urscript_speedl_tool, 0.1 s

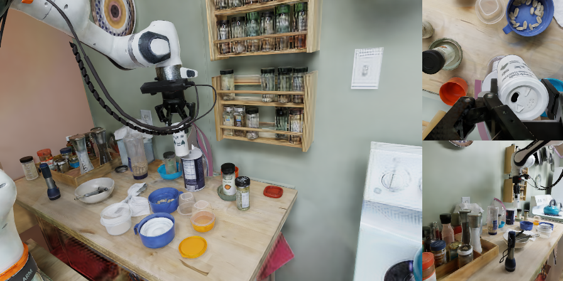R -135 263 830, 3 100 -5, -96 4 26, 49. Camera 516, -3 35 94, 100 8 0

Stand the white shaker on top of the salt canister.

speedl(in_tool([-0.052, -0.032, -0.009, 0.00, 0.00, 0.00]), a=5)
rq_move(226)
